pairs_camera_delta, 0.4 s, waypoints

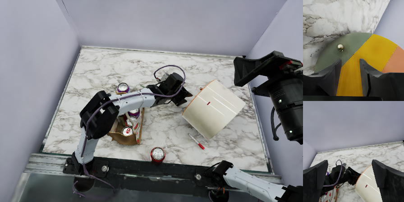R 259 -93 413, -2 -89 46, 96 12 27, 90. L 182 -22 850, 60 -10 79, 52 -70 -49, 37. Camera 855, 2 -48 -88

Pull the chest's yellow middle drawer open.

R: position x=+0 y=+0 z=+0 | L: position x=+8 y=-15 z=-9 rotation rx=+1.4 ry=+2.4 rz=-1.6 grip=-1
